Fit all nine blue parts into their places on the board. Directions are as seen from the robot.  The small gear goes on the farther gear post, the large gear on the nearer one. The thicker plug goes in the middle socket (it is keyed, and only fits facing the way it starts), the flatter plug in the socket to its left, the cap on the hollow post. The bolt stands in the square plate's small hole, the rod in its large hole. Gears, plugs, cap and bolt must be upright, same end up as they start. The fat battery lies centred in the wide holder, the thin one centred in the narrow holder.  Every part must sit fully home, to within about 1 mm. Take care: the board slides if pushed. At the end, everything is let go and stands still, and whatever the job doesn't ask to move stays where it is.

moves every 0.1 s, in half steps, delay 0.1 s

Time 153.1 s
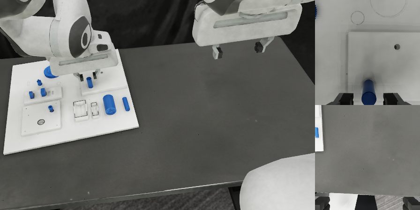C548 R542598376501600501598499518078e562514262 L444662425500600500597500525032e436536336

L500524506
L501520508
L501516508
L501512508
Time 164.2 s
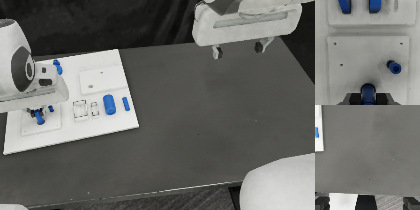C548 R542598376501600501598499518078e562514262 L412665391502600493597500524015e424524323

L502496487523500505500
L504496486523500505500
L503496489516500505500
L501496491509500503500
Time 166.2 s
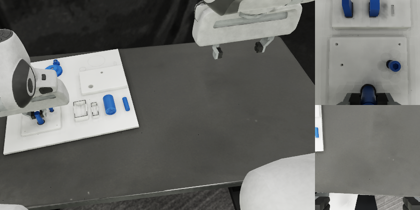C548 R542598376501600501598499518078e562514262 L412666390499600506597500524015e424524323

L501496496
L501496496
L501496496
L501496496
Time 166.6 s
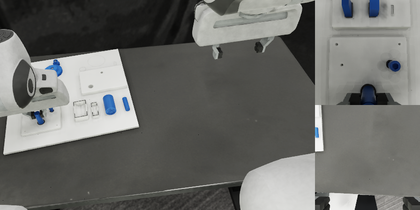C548 R542598376501600501598499518078e562514262 L412666390499600506597500524015e425524323

L501496496500500500514
L501498496500500500512
L501498497500500500508
hold
hold
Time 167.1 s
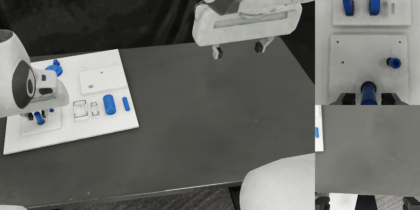C548 R542598376501600501598499518078e562514262 L412666389499600506597500524027e425524322

hold
hold
L500484500
L501466497
L503442497
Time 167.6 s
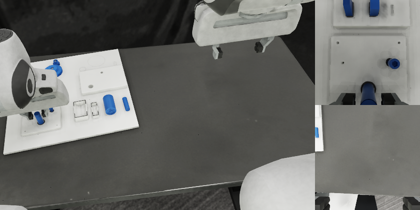C548 R542598376501600501598499518078e562514262 L412665390498600506597500524027e425523321

L505422494
L518426498
L535438504
L562464512496500499500
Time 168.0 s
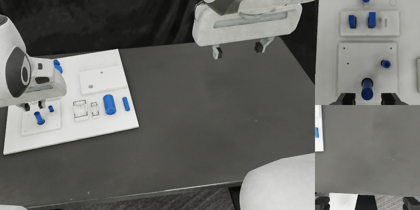C548 R542598376501600501598499518078e562514262 L413655391498600507597500524027e427519315

L583486518493500498500
L568500516493500498500
L571508524495500497521
L572510529496500499521
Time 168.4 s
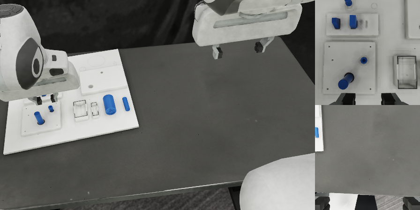C548 R542598376501600501598499518078e562514262 L423652392499600506597500525033e430516312

L555510529496500499510
L565514534494500500500
L573518538493498498500
L560520536493498498500
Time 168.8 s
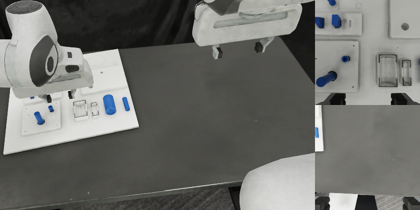C548 R542598376501600501598499518078e562514262 L432651394499600506597500525049e433517312

L567524539493500498500
L574528541493500498500
L560526536494500500500
L569526539494500500500
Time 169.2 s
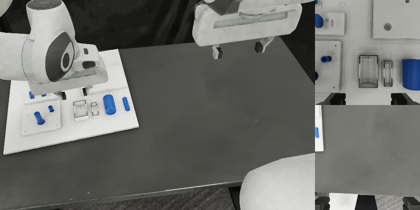C548 R542598376501600501598499518078e562514262 L442651397499600505597500526049e436518314

L578526540494500500500
L562524535493500498500
L566524536493500498500
L564526536493500498500
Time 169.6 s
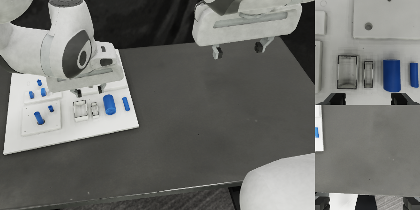C548 R542598376501600501598499518078e562514262 L452652400499600504597500526049e439520317

L557524534494498500500
L547536529
L535546525
L524552522
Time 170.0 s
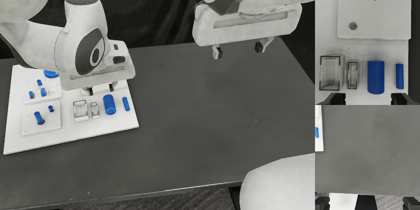C548 R542598376501600501598499518078e562514262 L459653402499600503596500526049e441522320

L517550522
L514542523
L511536522
L510536520
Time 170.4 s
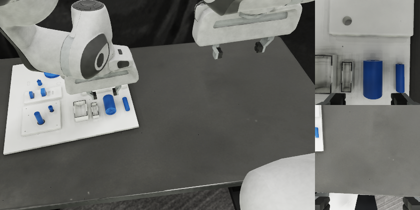C548 R542598376501600501598499518078e562514262 L460658402499600501596501527049e442524323

L510536518
L508538518
L508538518
L509532520
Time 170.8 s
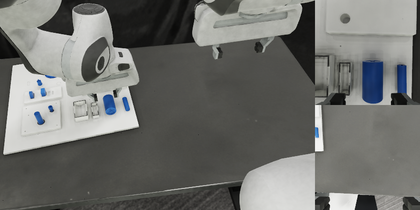C548 R542598376501600501598499518078e562514262 L460660402499600501596501527049e442525324

L509526520
L509522520
L508520518
L508520518
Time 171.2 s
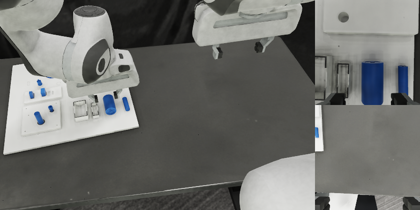C548 R542598376501600501598499518078e562514262 L461661403499600501596501527049e443526326

L507518515
L506516511
L502508506
hold
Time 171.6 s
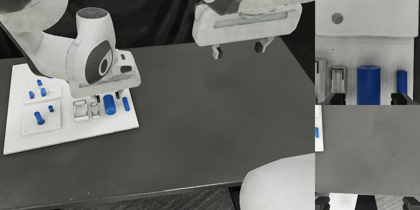C548 R542598376501600501598499518078e562514262 L462664405499600500596500526049e443528328

L498496501
L497494499
L499494496
L499494496
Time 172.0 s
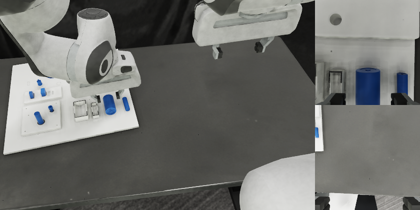C548 R542598376501600501598499518078e562514262 L462664405499600501596500527049e443529329

L501494496
L499494496
L499494496
L499494496
L499494496
L499496498
L499500498
L499512498
L499520496
L499524496
L499530498
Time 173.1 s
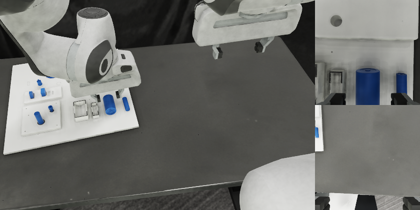C548 R542598376501600501598499518078e562514262 L462664405499600501596500527049e443529328

L500534500
L501538502
L501538502
L501536504
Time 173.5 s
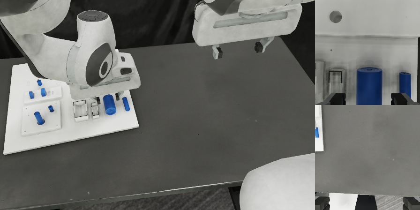C548 R542598376501600501598499518078e562514262 L461666405499600500596501527049e444530329

L502532506
L502526506
L502522508
L502520508
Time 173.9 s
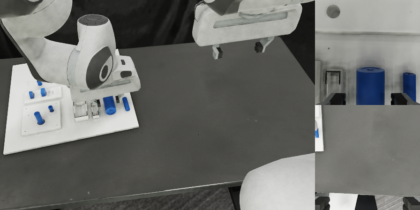C548 R542598376501600501598499518078e562514262 L461668404499600500596501527049e444531330

L502518508
L502518508499502498495
L502518508499502498495
L502514508499502498491
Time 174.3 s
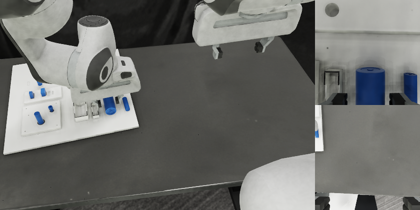C548 R542598376501600501598499518078e562514262 L461669404499600500596501527043e444531331

L502508508500502500491
L502502506500502500491
L501500504500502500491
L500500500500502500495
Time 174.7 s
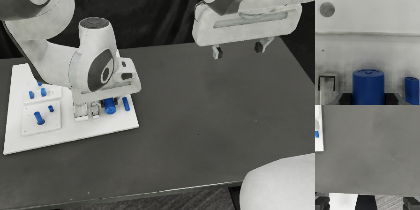C548 R542598376501600501598499518078e562514262 L462670405499600501596500527033e444532332

L499500498500502500495
L499500498500502500495
L499500498499502498506
hold
hold
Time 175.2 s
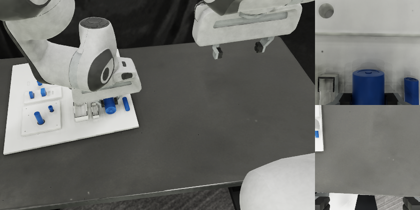C548 R542598376501600501598499518078e562514262 L462670405499600501597500526032e444533332

L499484498
L499468498
L492442496
L486418494
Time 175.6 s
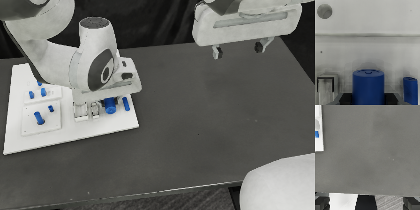C548 R542598376501600501598499518078e562514262 L462670406500600501597500525032e443531331

L460410486
L438412476
L417428463
L408444454
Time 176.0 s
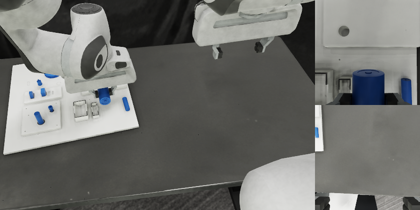C548 R542598376501600501598499518078e562514262 L457661408499600502597500524032e441528328

L434460456
L442470457
L452474461
L464478465
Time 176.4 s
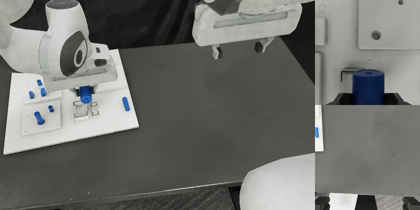C548 R542598376501600501598499518078e562514262 L445657405499600501597501524032e436524324

L474492471
L485502473
L493510477
L494514481
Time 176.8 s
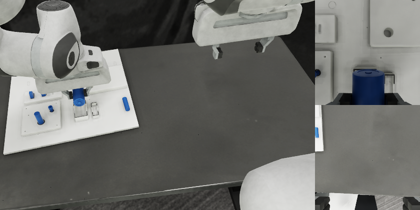C548 R542598376501600501598499518078e562514262 L441658402499600500597501524032e435524323

L495512485
L494514489
L495514491
L495516491
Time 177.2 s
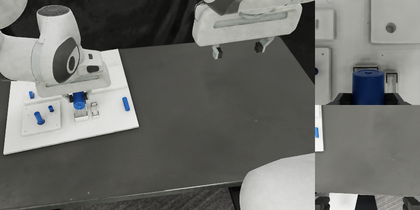C548 R542598376501600501598499518078e562514262 L441661401499600500597501524032e435524324

L495516491
L494512494
L494506494
L494500495
